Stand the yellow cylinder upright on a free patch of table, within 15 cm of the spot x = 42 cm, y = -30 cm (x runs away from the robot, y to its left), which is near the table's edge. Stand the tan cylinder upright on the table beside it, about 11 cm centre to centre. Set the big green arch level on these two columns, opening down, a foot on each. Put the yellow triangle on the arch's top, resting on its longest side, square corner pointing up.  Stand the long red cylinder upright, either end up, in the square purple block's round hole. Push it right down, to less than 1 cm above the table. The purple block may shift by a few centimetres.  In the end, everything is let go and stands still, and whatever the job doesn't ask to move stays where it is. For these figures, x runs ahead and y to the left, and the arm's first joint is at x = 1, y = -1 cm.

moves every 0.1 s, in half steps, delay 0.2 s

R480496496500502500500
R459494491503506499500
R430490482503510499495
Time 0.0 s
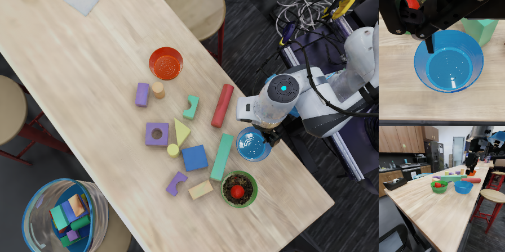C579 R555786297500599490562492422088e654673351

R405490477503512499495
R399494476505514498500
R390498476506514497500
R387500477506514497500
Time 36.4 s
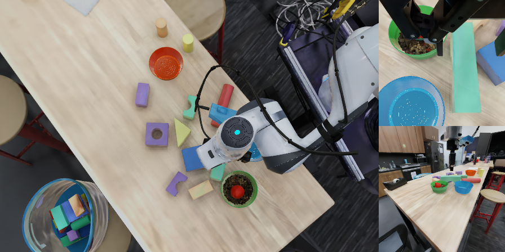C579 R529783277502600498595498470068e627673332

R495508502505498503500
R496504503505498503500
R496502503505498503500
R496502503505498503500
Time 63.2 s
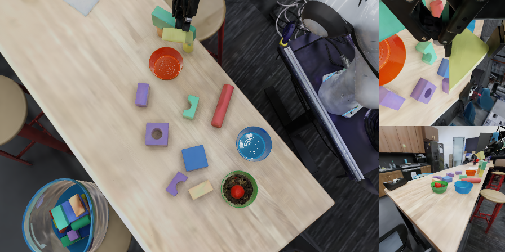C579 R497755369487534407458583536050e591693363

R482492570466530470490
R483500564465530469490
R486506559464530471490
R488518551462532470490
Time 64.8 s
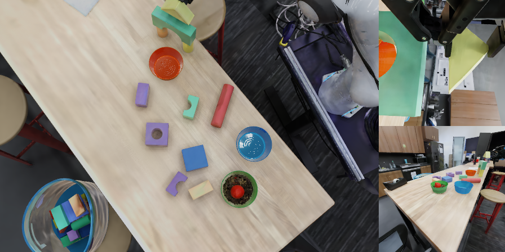C579 R495759391449500414497600502050e592697373

R484512500498502492490
R484510500498502492490
R484510500498502492490
R487510499498500495490
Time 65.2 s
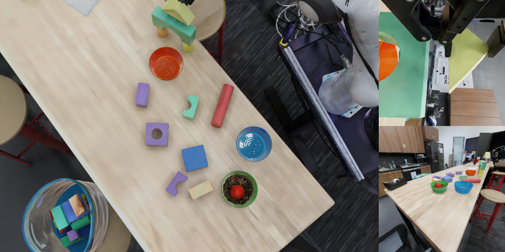C579 R495760391448499415498600501050e592697373

R491508500
R493508501
R495504504
R497502505
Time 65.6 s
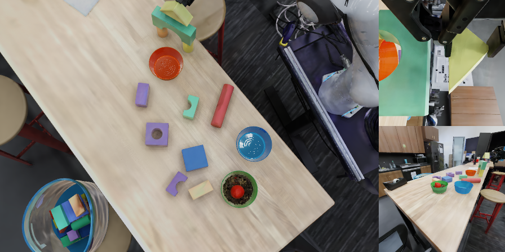C579 R494761391447500415500600499050e592697372

R497500505
R498498504
hold
hold
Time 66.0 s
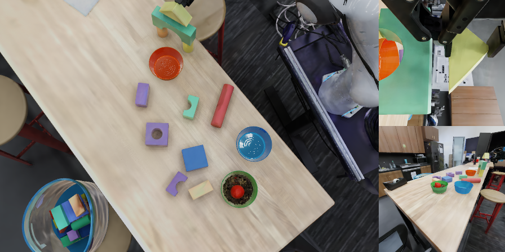C579 R493761391448500415501600500050e591698373

hold
hold
hold
hold
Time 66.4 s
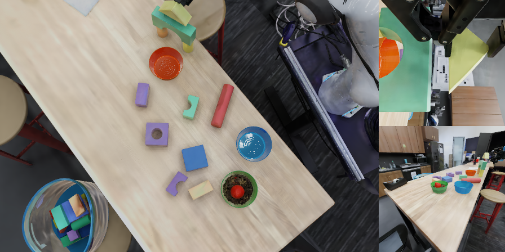C579 R493761392448500415501600500050e591698373

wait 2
R502510496
R502516496
R502520496
R501522494
R499520493
R499520493
R498516492
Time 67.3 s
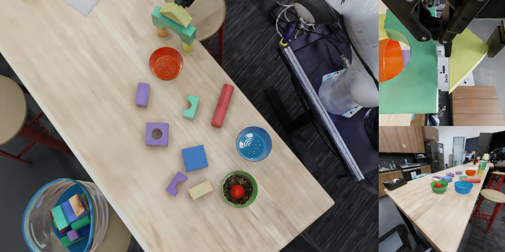C579 R493764391448501415502600499050e590699373

R498514492
R497510494
R497506496
R496502498
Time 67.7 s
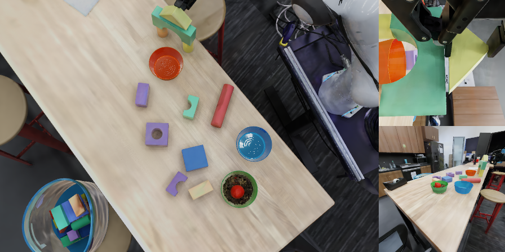C579 R493766390448501415503600499050e589700373

hold
hold
hold
hold
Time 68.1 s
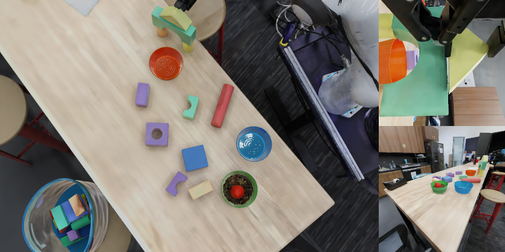C579 R492767390448501414502600499050e589700373

hold
hold
hold
hold
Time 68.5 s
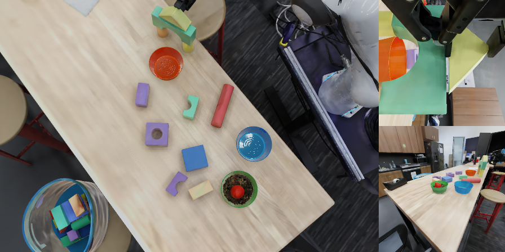C579 R492767390448500414500600500050e589700373

hold
hold
hold
hold
hold
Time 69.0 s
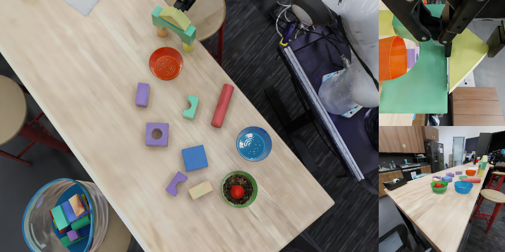C579 R492767390448500415500600500050e589700373

hold
hold
R501500498500500500522
R503500499500500500522
R503500499500500500522
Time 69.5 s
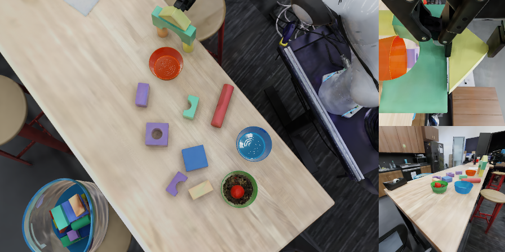C579 R492767390448500415500600500050e589700373

R503500499500500500515
R502500501500500500506
hold
R512500516
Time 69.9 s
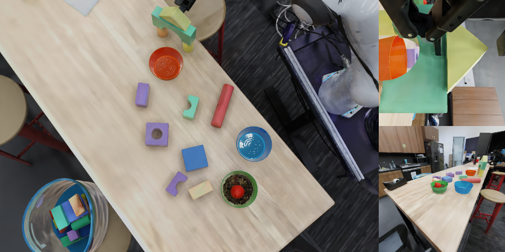C579 R492767390448500415500600500072e589700373

R521500532
R529474543
R534446546
R528402532
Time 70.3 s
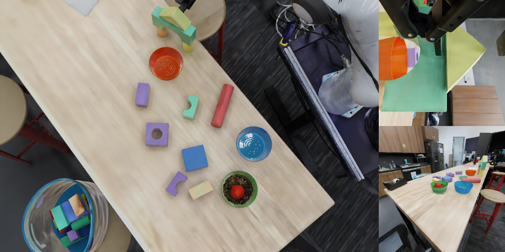C579 R493767392447500415500600500072e590700374

R519366515503492499500
R514342499511486504500
R514332492521482512500
R515336490527478517500
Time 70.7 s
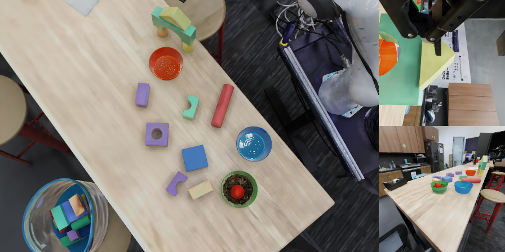C579 R495755399446498416497600500072e593697375

R516342491531476519500
R518354492534476521500
R519364490536474522500
R525396480537474525500
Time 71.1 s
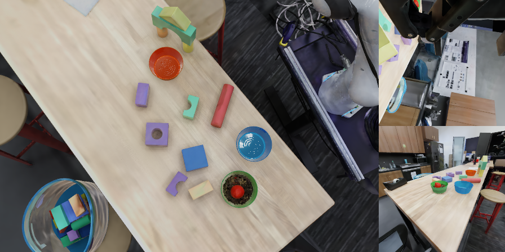C579 R495732398451502413486599510072e599692372

R531426469540472527500
R539478451541472529500
R543516435541472529500
R543548426534474526500
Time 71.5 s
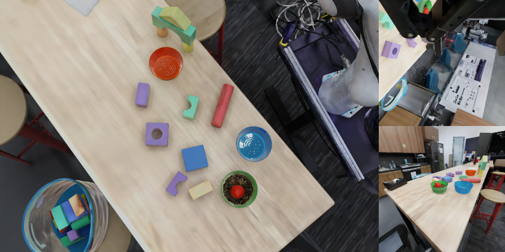C579 R497711395460511409468591526072e602689371

R545564422529478523500
R546572425523482520500
R539556446517490514500
R542554445516492513500
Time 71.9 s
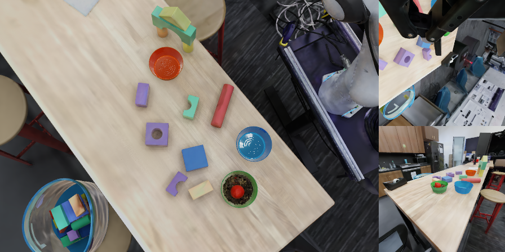C579 R501717386469522408451580536072e604686367

R543558444517492514500
R546566437519490515500
R542552445516492513500
R542554441516492513500
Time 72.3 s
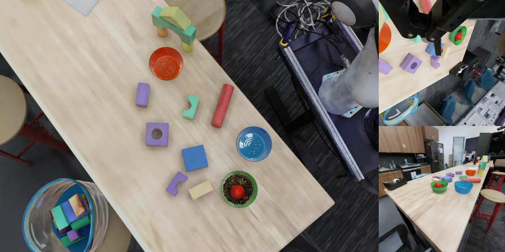C579 R505726379472528408443572539072e607683363

R545558440517490514500
R547568435519490515500
R542552445514492512500
R544554442516490513500
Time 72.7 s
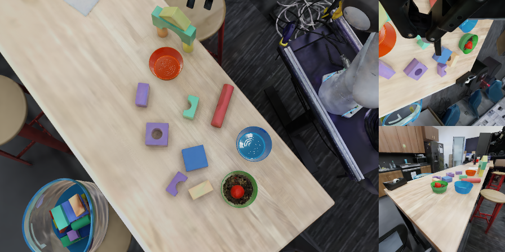C579 R508734372473533409436564542072e611680359

R546558441517490514500
R549566436521488516500
R543552446517490511500
R544554445516490513495
